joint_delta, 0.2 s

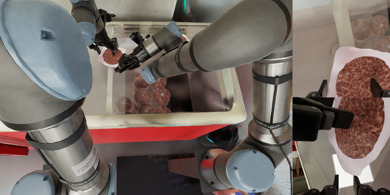R joints -59 -132 -112 -8 145 21, 470 79 4, -26 80 -54, 18 -51 -84, 26. L joints -90 -116 -106 -50 82 14, 567 133 5, -4 -15 -99, -23 -96 15, 71. Camera 56 41 722, 35 -10 -93, -10 -99 7

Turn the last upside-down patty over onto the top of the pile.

R501500501500500501499 L513518474525522427499
